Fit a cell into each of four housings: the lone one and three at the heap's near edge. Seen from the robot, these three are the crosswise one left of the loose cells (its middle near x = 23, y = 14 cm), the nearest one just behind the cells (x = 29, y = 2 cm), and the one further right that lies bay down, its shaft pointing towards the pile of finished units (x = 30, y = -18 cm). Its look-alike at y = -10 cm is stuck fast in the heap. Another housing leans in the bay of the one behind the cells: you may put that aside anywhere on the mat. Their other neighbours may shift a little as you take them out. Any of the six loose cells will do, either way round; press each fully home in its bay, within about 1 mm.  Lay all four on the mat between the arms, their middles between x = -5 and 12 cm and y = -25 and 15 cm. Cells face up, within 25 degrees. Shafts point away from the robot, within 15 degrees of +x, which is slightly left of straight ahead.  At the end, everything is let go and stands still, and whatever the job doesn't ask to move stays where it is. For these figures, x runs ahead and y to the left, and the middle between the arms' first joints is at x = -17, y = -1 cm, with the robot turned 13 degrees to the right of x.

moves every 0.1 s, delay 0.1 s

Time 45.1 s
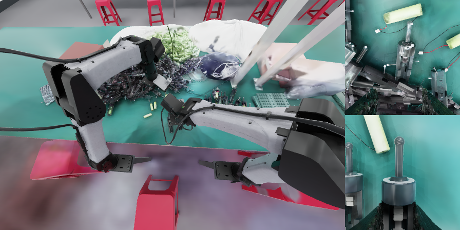C567 R503633301492595530599503516025 L470616348499598520444516419041

L491522503500505511500
L491525500499504511500
L492526498497503510500
L492528496495502509500
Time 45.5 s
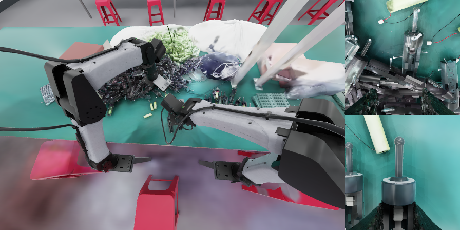C567 R503633301492595530599503517025 L469617350495597525440517422041

L493526495494501508500
L493526494494500507500
L493525493494500507500
L494524493494500506500
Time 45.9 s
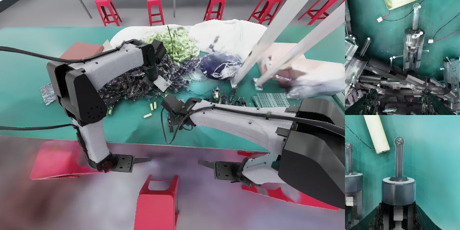C567 R503633301492595530599503517025 L468617351494596526439517423041

L493523492493500506500
L493523492493500506500
L494521492494500506500
L495514494496500504500
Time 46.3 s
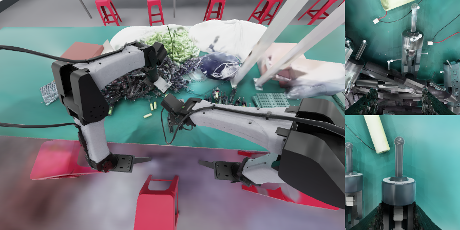C567 R503633301492595530599503517025 L468621351492597524439514422041

L497505495498500503500
L499500497
L499499498
L499499498
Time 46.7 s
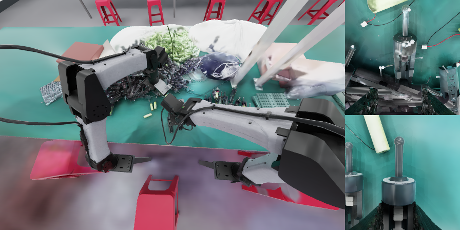C567 R503633301492595530599503517025 L467624350489597523438511422041

L499499498
L499499498
hold
hold
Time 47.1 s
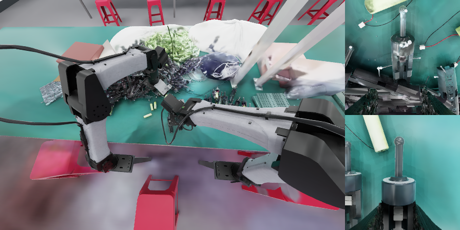C567 R503633301492595529599503517025 L467624349489597522438510422041

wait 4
R500502500 L499502502
R499504500499500499490 L498506503501500498500
R499510500498500498490 L494515506502500497500
R498515500497500497490 L492522509503500496500
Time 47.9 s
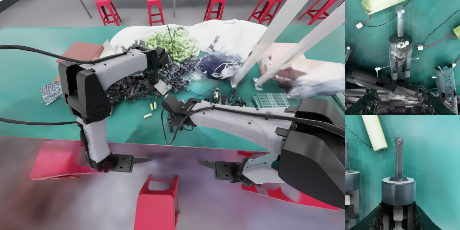C567 R503633300492595529599503517025 L467625349488597521438509422041

R499515500497500497490 L495516511505501495500
R498514500497501497490 L497508515507500494500
R496510501 L497503517507500494500
R496507502 L499499516506500494500
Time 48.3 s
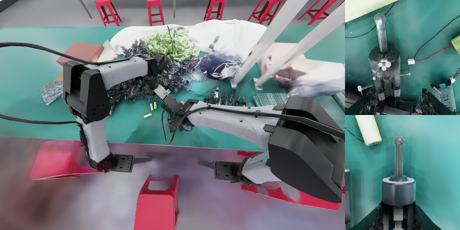C567 R504637300495596527599500517025 L465632348488597520437508423041

R496505503 L500496514506500494500
R496503504 L501499512504500495500
R496503504 L501504510502500496500
R496503504 L501506510502499496500
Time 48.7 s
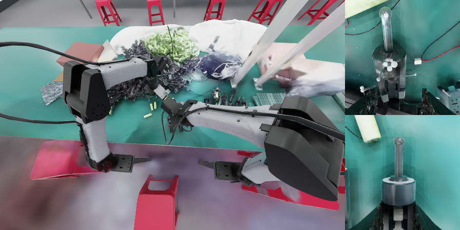C567 R504638299496597526599499517025 L464633350489597522437511423041

R495502504 L501509510501499497500
R495499504 L502511510500499497500
R497498503 L502513510500499497500
R499499501 L502508511501499497500
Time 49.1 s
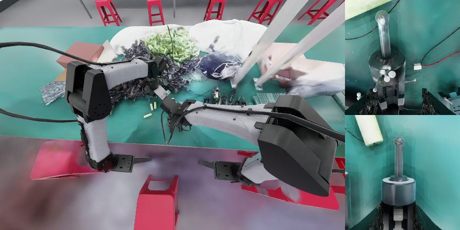C567 R503638300496597526599499517025 L464636349488597521437509423041

L502505511502499496500
L503507511501499496500
L503507511501499496500
L502507511501499496500
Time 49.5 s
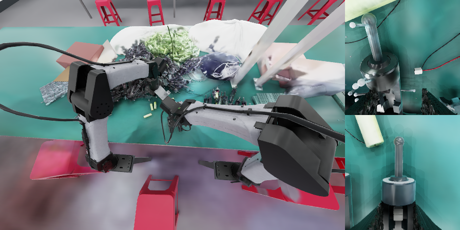C567 R503638300496597526599500516025 L465637350488597521437509423040

L502506509501499497500
L501506509501499497500
L501506509501499497500
L501506508501499497500
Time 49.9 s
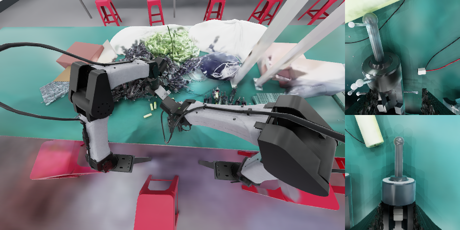C567 R503638300496597526599500516025 L465637350488597521437509423040

L501506508501499497500
L500506505500499497500
L500506504
L500505503
